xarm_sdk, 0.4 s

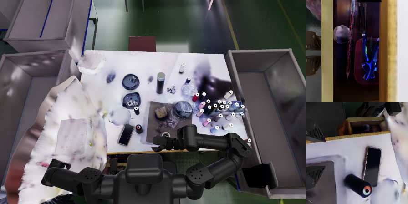R 236 -61 354, 11 52 -85, 98 -20 1, 49. L 94 202 122, 28 -1 -96, -1 -100 1, 10. Camera 64 -36 1487, 39 -2 -92, -4 -100 1
right.set_servo_cartesian([235.8, -61.5, 354.2, 179.6, -31.9, 78.5])
right.set_gripper_position(387)
left.set_servo_cartesian([94.2, 201.9, 122.4, 179.5, -16.5, -0.1])
left.set_gripper_position(82)

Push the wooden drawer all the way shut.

right.set_gripper_position(393)
left.set_servo_cartesian([146.7, 203.2, 108.4, 179.8, -27.4, 0.2])
left.set_gripper_position(73)
